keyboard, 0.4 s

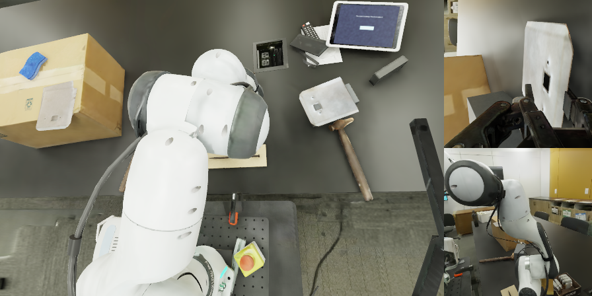R -256 899 448, -70 45 54, 36 89 -28, 35. Camera 954, -19 94 28, 98 20 0

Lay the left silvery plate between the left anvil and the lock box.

> d2 f11 s2 k2 l3 x1
